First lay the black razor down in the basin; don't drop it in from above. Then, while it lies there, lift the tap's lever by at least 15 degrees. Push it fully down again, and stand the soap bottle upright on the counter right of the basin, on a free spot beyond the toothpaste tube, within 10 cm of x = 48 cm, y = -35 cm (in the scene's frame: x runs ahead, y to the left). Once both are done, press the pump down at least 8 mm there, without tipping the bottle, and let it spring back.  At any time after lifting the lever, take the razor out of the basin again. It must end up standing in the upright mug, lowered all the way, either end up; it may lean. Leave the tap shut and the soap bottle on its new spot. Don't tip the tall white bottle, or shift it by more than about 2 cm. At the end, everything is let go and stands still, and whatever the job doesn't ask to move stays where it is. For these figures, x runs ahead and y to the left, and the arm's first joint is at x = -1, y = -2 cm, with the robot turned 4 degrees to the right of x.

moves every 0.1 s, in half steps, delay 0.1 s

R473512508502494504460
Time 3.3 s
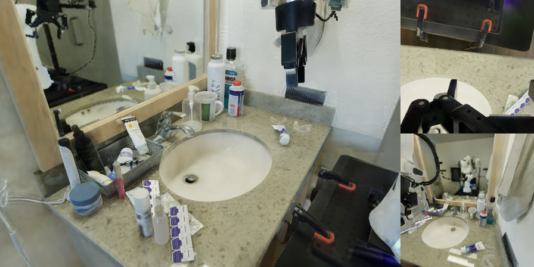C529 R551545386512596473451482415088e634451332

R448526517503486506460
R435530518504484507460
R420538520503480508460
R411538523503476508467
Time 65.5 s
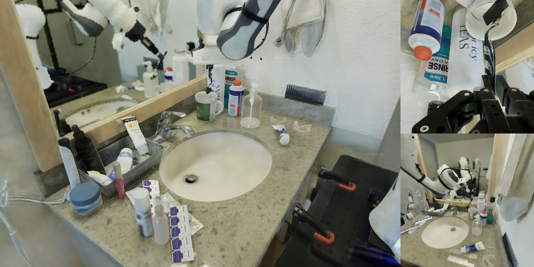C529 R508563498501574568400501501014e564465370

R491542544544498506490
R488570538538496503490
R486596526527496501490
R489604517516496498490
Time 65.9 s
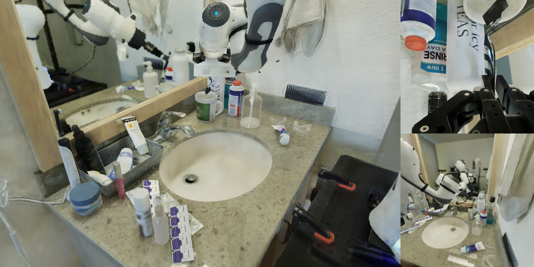C529 R509567503500559581400497502014e548477363

R489594514510496498490
R490564516506496500490
R492548514504496501490
R495540511
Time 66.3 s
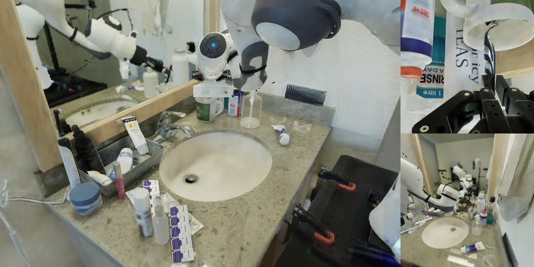C529 R508580504501555583400499501014e537493360

R497540509
R499540507
R500538506
R499530504
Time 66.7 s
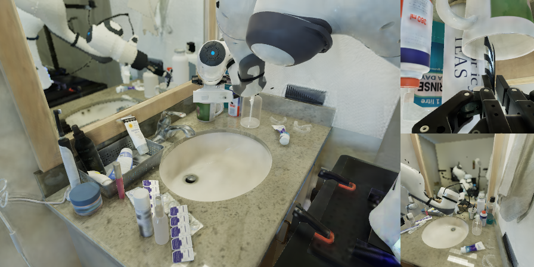C529 R507584504501554584400499501014e535498360

R499528504
R499528504
R499530504
R499532504
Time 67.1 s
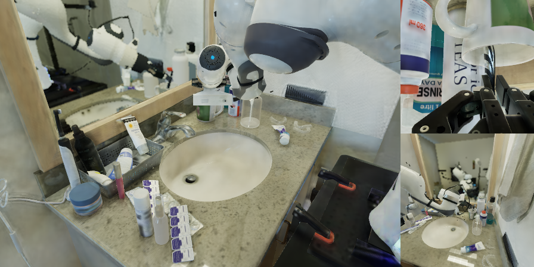C529 R507586505501554584400499501014e534501360

R499528504
R500524503
R500520503
R500518503
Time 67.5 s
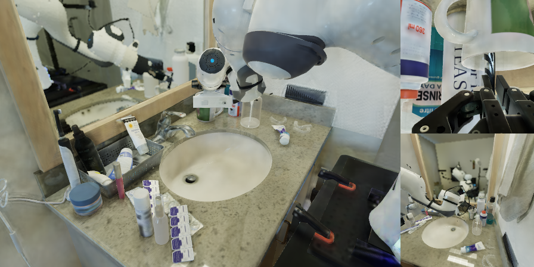C529 R507588505501554584400500501014e533503360

R500518503
R500516503
R503516503
R504514504
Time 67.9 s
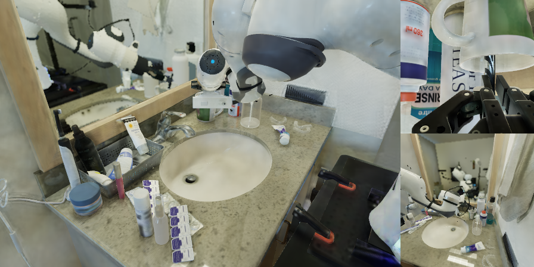C529 R507589505500554584400498500014e533503360

R504510504
R503506503
R503506500
R501506499
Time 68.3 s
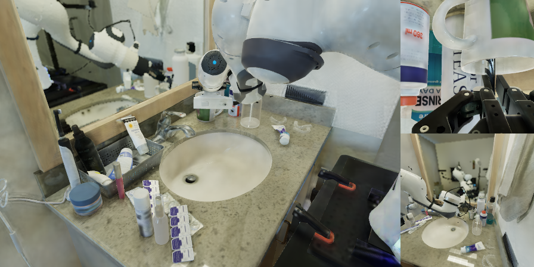C529 R507589505499554584400497500014e533504361

R500506497
R500506497
R500506497
R500506497
R500506497
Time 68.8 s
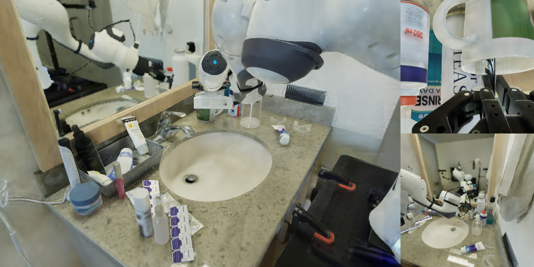C529 R507589505499554584400498500014e533504361

R500506497
R500500497499500501522
R500492497499500501522
R501480484499500501522
